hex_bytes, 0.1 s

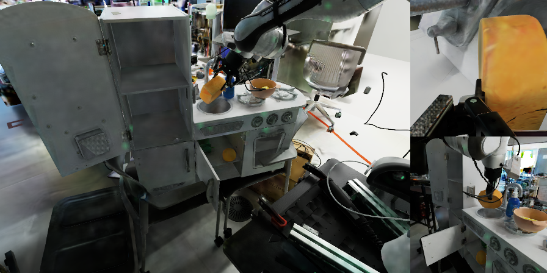R 52 371 888, -48 85 24, 68 53 -51, 49. Camera 744, 0 59 81, 100 1 0

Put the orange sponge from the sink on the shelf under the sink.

8008008008028087FEE6F
